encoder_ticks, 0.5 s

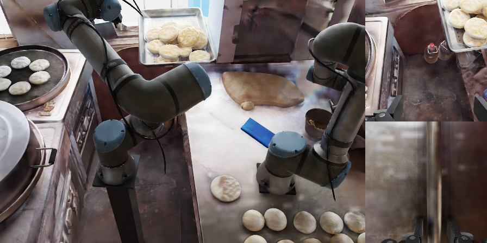R joints -117 -104 -126 -40 87 -33, 340 -655 13, 0 -5 -100, 10 -99 5, 33. L joints -45 -54 -109 -84 72 40, 380 381 427, 49 1 -87, 1 -100 -1, 87. Camera -788 1 1102, 70 5 -71, 7 -100 0
713,865,617,1589,3042,1669,33,1532,1430,805,1089,2865,2504,87

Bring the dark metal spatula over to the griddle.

714,871,616,1584,3042,1669,0,1532,1430,805,1089,2865,2504,87
